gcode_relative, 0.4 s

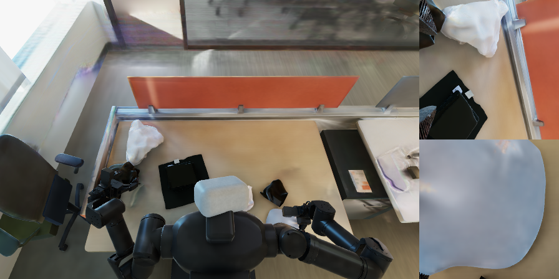R 181 -458 19, 0 7 -100, 100 -7 -1, 92. L 383 440 258, 76 -32 -57, -40 -92 -1, 92. Camera -134 37 1366, 55 -1 -83, -1 -100 1

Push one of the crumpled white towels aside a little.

T1 G91 G1 X0.5 Y12.3 Z8.3 A0.0 B0.2 C-0.2 S84.8
